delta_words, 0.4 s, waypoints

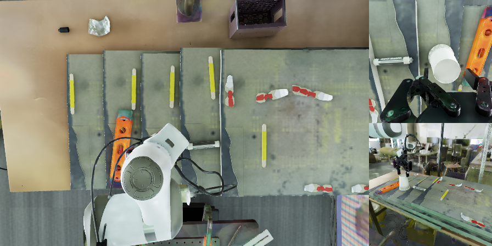R -64 880 -127, 0 100 -1, -100 0 0, 71. Camera 1046, 1 100 -6, 100 -1 0

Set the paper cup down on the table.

R left 1 down 24 near 2 tipaway 0 close 15
